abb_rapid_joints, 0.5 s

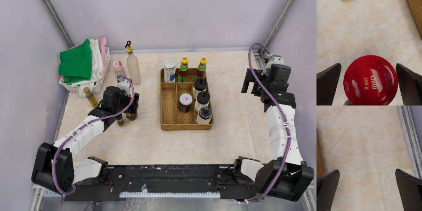R joints -13 64 61 -32 -1 -1, 328 -378 226, 79 -17 -59, -20 -98 0, 87. L joints -20 68 37 -3 -1 -1, 327 193 116, 77 -26 -57, -32 -95 0, 88. Camera -175 13 952, 50 4 -87, 1 -100 -4
T_ROB_R: MoveAbsJ [-12.6,63.7,60.8,-32.0,-0.6,-0.7], vmax, fine, tool0;
T_ROB_R: g_MoveTo 87.3;
T_ROB_L: MoveAbsJ [-20.5,68.0,37.3,-3.4,-1.2,-0.6], vmax, fine, tool0;
T_ROB_L: g_MoveTo 88.0;

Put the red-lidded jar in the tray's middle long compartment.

T_ROB_R: g_MoveTo 88.3;
T_ROB_L: MoveAbsJ [-20.5,69.0,37.3,-3.2,-1.2,-0.6], vmax, fine, tool0;
T_ROB_L: g_MoveTo 88.3;
